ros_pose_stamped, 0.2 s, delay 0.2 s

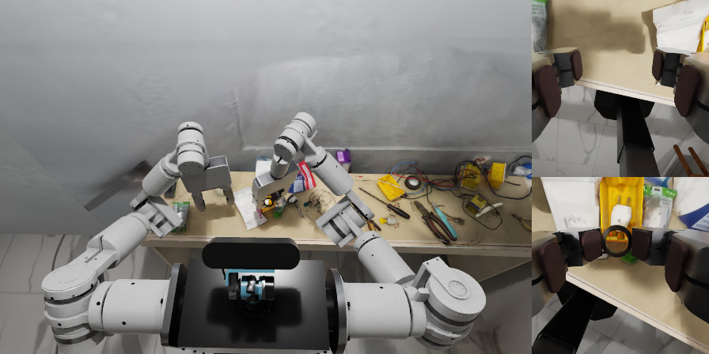R 461 -15 96, 13 11 -98, 47 -88 -4, 31. L 433 186 129, 0 0 -100, 21 -98 0, 99. Camera -114 -38 1245, 51 3 -86, 2 -100 -2
right_pose: {position: {x: 0.4611, y: -0.0154, z: 0.0959}, orientation: {x: -0.967, y: -0.240, z: -0.079, w: 0.038}}
right_gripper: {position: 0.0310}
left_pose: {position: {x: 0.4327, y: 0.1856, z: 0.1290}, orientation: {x: 0.994, y: 0.106, z: 0.002, w: 0.000}}
left_gripper: {position: 0.0992}

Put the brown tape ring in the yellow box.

right_pose: {position: {x: 0.4958, y: 0.0040, z: 0.0692}, orientation: {x: -0.965, y: -0.241, z: -0.094, w: 0.044}}
right_gripper: {position: 0.0305}
left_pose: {position: {x: 0.4342, y: 0.1877, z: 0.1299}, orientation: {x: 0.994, y: 0.107, z: 0.004, w: -0.001}}
left_gripper: {position: 0.0989}
